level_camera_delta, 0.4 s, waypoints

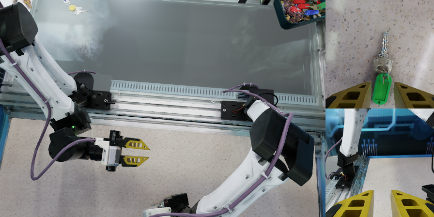R -47 550 -3, 100 1 -8, -8 2 -100, 15. L 23 714 -173, -28 96 -3, -17 -2 99, 22. Camera 752, 0 98 20, 100 0 0

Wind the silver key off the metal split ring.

R500500500500500500499 L499510503500500500501
